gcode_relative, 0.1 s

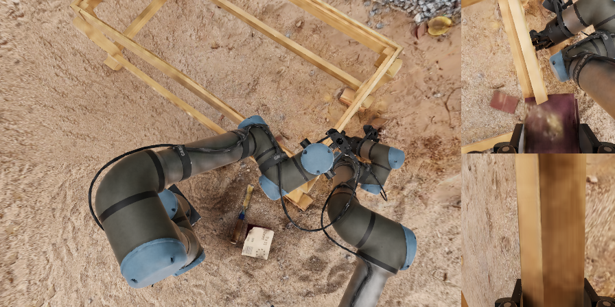R 737 120 122, -10 76 -64, 18 -62 -77, 53. L 487 66 477, 38 3 -92, -7 -100 -6, 56. Camera 69 14 1554, 19 22 -96, 76 -65 0

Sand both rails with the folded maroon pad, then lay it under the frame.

T1 G91 G1 X0.0 Y0.0 Z0.0 A0.0 B0.0 C0.0 S12.5
T2 G91 G1 X4.9 Y1.1 Z0.1 A0.0 B0.4 C-0.1 S15.2
